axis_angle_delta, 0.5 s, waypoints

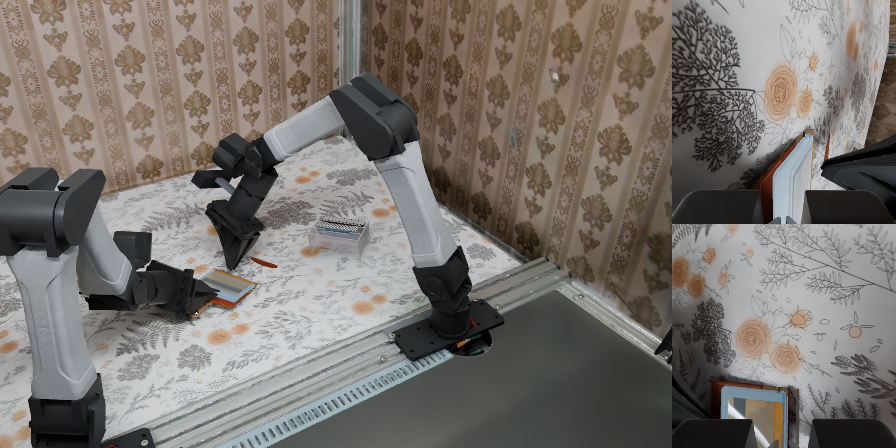R 323 -32 29, 8 54 -84, 53 -73 -43, 7. L 271 26 19, 46 -70 -55, 31 -45 84, 4. Camera -630 252 762, 74 -39 -55, -47 -88 0

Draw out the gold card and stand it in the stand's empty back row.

right position: -0.6 -0.1 -0.7; rotation: -0.68 0.66 -0.31 1.9; gripper: 0.8
left position: -0.1 0.5 -0.7; rotation: 0.95 0.15 0.27 1.5; gripper: 0.8
